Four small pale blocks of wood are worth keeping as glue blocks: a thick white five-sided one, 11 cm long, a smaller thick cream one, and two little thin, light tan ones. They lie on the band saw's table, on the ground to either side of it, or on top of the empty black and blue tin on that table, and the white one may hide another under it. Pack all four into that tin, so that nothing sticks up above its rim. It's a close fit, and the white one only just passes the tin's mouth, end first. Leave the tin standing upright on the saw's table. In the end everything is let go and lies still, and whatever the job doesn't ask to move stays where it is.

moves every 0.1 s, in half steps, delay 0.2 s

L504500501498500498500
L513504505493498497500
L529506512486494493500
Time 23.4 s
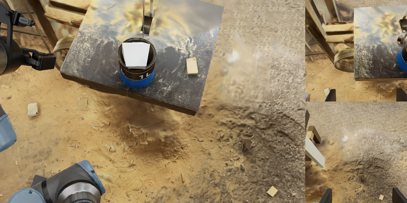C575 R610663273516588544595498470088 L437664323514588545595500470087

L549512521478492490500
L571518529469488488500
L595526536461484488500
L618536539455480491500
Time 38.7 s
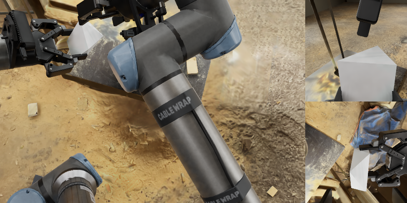C575 R471652336437578504426441469088 L464668330582547534537502407067

R494510501498500500467
R486520501496502503467
R480530502496502503467
R474536503495504503490
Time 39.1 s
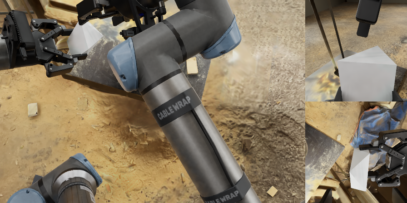C575 R471653336437577503426441469088 L464668330582547534537502407067

R472540504495504503480
R472542504495504503494
R472542504495504503500
R476536503496504503500
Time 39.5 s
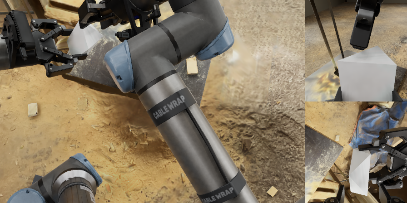C575 R468656336436577503426439471055 L464668330582547534537502407067

R480530502
R484524501
R488518500
R492514500
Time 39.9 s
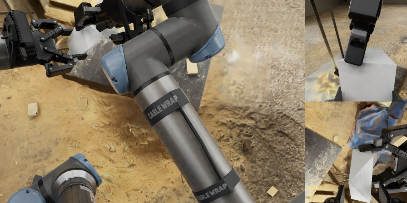C575 R465660336435576503426438473055 L464668330582547534537502407067

R496510499500502500460
R498506500500500500460
R500504500500500500460
hold
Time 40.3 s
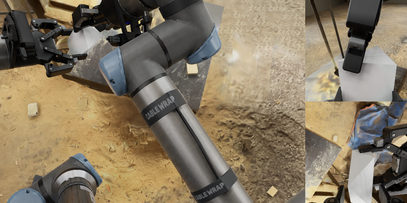C575 R464662336435576503427438473055 L464668330582547534537502407067

R502502500500500500460
R500502500500500500470
R500502500498500500471
R502502500500500500471
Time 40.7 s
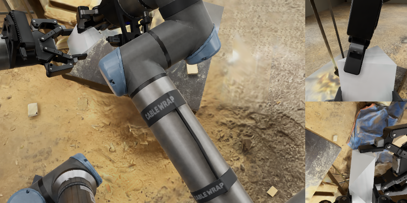C575 R464662336435576503427438473030 L464668330582547534537502407067

hold
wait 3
L491494498500500500520
L485490495500500500520
L478486492500500500520
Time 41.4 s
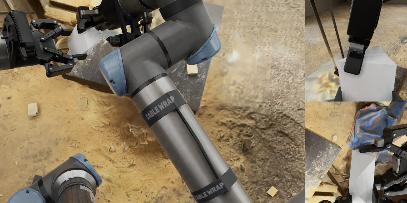C575 R464662336434575503427437473030 L464668330582547534537502407067

L476484491502500502520
R505504503 L474484491502500502520
L476488491500500500506
L480490492
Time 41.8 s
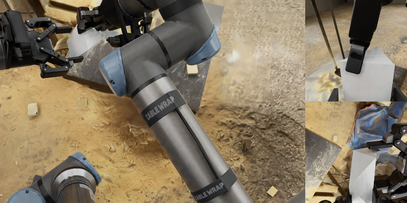C575 R464662336435576503427438473030 L462667330582547534537502407084

R500492500 L476486491
R500484500 L471482489
R500478500 L467478486
R500470500 L464474485
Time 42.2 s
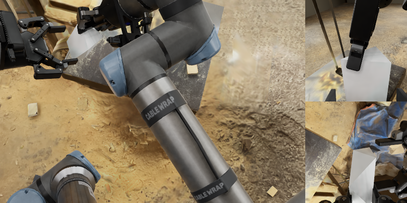C575 R464662336435576503427438473030 L459665329582546534537502407087

R500476500 L473480489
R500482500 L480486492
R500488500 L489492496
R500494500 L493496497
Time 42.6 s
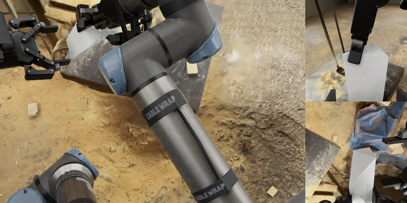C575 R464660336435576503427438473030 L455663327582546534538502407087

R498496502 L496500499
hold
hold
hold
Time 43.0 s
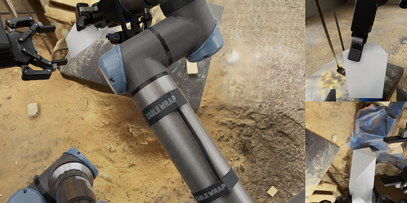C575 R464659336435576503427438473030 L454662327582546534538502407087

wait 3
R502508502497502496490
R510524508495508485490
R524548516492516469490
R542570524488526451490
R563590528487534433490
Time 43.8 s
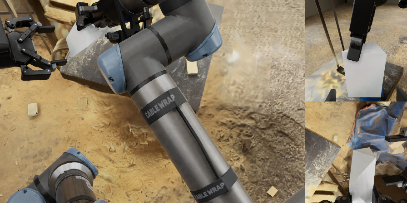C575 R464660337436577503425439475030 L454662327582547534537502407087

R586596530488540421490
R606592530492542410490
R620576527497540405490
R625556524501536406490
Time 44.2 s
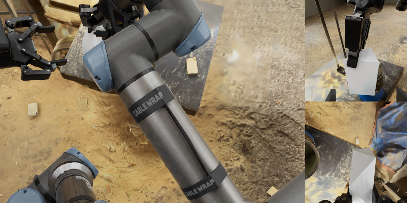C575 R471670340458591505410459488030 L454662327582547534537502407087

R620534521505530411490
R606514517507522425490
R580502512507514444490
R553498508507508462490
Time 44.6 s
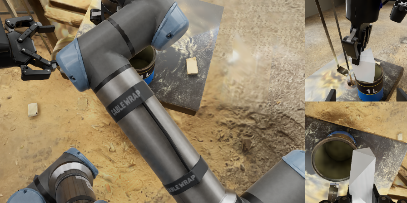C575 R485678343496600508400496503030 L454662327582547534537502407087

R531496504504504479490
R517498503502502489490
R508498500
hold
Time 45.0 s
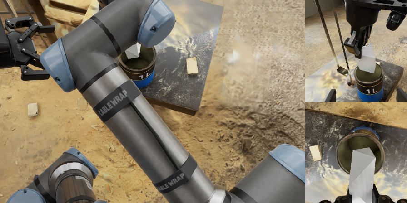C575 R493678345516598511401515508030 L454662327582547534537502407087

hold
hold
hold
hold
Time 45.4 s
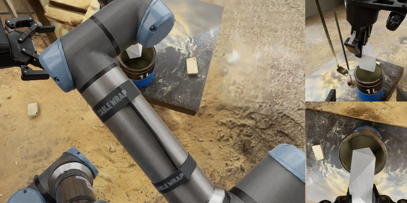C575 R494678345517598511402516509030 L454662327582547534537502407087

R500512500
R502524498
R504536497
R505542495502498500490
R505542493
R505540493
R505540493
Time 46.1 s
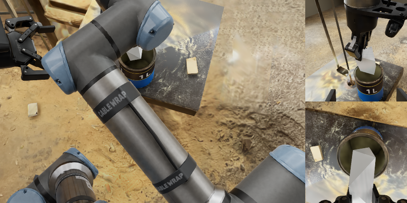C575 R494682344517598511402516508030 L454662327582546534537502407087

R507540494
R507542494
R507544494
R507546494502498500490
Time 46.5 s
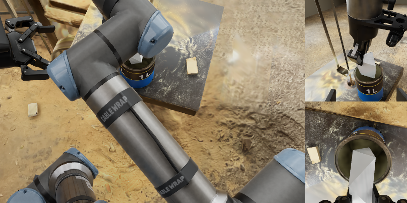C575 R494687344517598511402517508030 L454662327582547534537502407087

R507540494
R507540493
R507540493
R507542493
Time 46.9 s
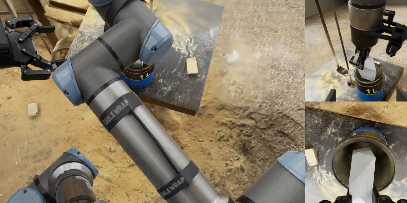C575 R495693343518598512402517508030 L454662327582547534537502407087

R507544493502498502490
R507546493
R505540495
R510538490
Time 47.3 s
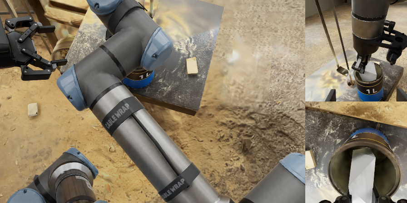C575 R496698343518598512402517507030 L454662327582547534537502407087

R513536485
R516532480
R516526480
R515522483
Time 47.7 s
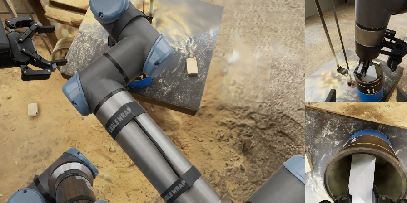C575 R497704342517598513402516507030 L454662327582547534537502407087

R512514487
R506508491
R505502495500498500514
R504500497500498500506
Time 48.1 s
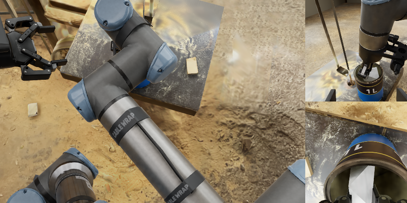C575 R498707340517598513402516507030 L454662327582547534537502407087

R502498498500498500506
R502498498500498500506
hold
hold
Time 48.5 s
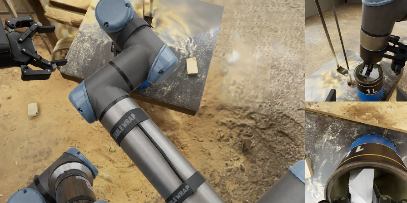C575 R499707339517598513402516506035 L454662327582547534537502407087

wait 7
R498488498
R495476497
R493464495
R493456495
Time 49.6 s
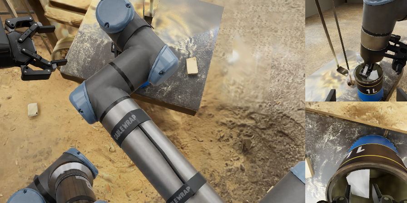C575 R499707339517598513402516506036 L454662327582547534537502407087

R491452496
R491450494
R493460495
R493460495500502500527
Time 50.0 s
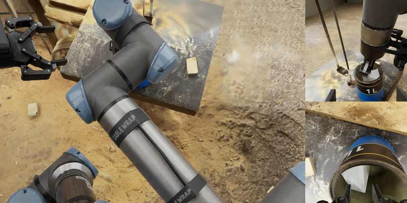C575 R498702338517598513402517506036 L454662327582547534537502407087

R493460495500502500527
R495468497500500500527
R497476496500500500527
R498484498502500500514
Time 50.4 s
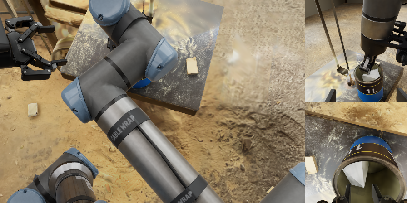C575 R497697338517598513402517506042 L454662327582547534537502407087

R500490498
R500494500
R500496500
hold
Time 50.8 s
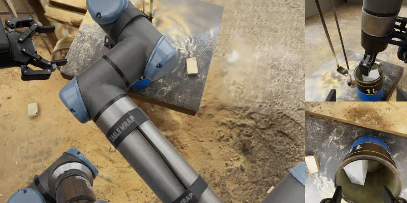C575 R497695337517598513402517506063 L454662327582547534537502407087

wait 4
R491496498497500507500
R465476491497500525500
R433448483493500546500
R401410475491498569500
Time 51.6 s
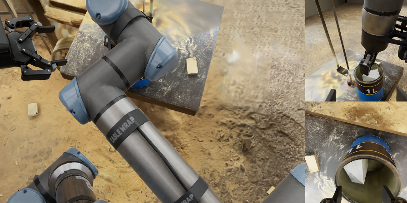C575 R496695337517598513402516506063 L454662327582547534537502407087

R381376469492496583500
R381358467493494585500
R402370471496492570500
R432404479498494549500
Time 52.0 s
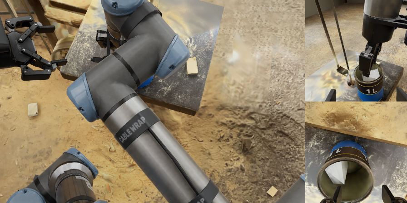C575 R486687334493599510401492506063 L454662327582547534537502407087

R461438488500496531500
R478464494499498516500
R489480498500498508500
R496490499
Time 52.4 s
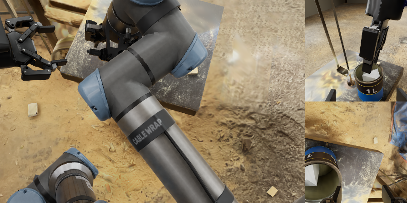C575 R477674332469595508405469504063 L454662327582547534537502407087

R498494500
hold
hold
hold
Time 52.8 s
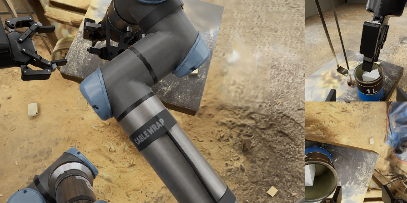C575 R476673331467594508406466503063 L454662327582547534537502407087

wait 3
L496502503
L487514507494500501500
L471532516488498502500
L450558526480494502500
L430584537472492504500
L411612544462488504500
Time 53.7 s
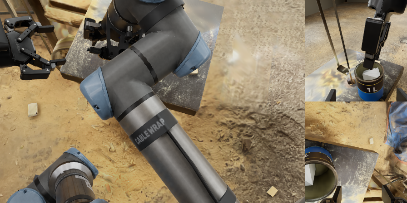C575 R476672331467594508406466503063 L453663328581547534538501407087

L392638552454484505500
L377664556448478506500
L364690556442474508500
L356712554437470511500
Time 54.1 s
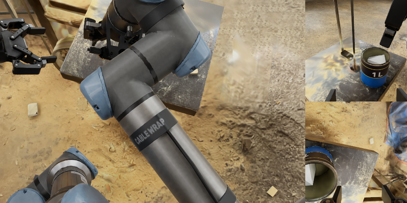C575 R476672331467594508406466503063 L443675333579553530542488410087

L388670539451476508500
L384684534449472510500
L379698528445468511500
L368726523440462514500
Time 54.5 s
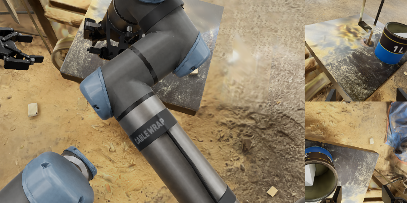C575 R476673331467594508406466503063 L427698339574563525552470420087

L395684515451468512500
L394700509450464514500
L394712501446460517500
L386734492443454520500
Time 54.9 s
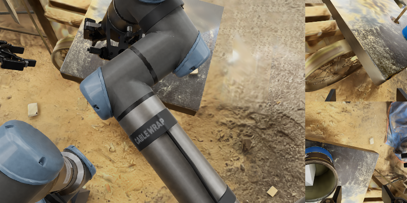C575 R476673331467594508406466503063 L413721342568571519564457436087

L410688490454462515500
L412694481453458518500
L415698474453456520500
L416710466451450522500
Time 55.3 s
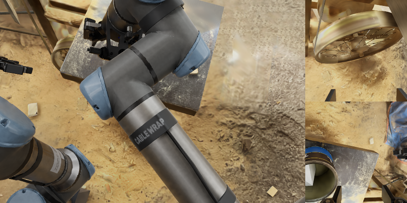C575 R476673331467594508406466503063 L400746342560579514576450458087

L418714457450446524500
L425708452452446524500
L432692448456448525500
L442672446462452522500
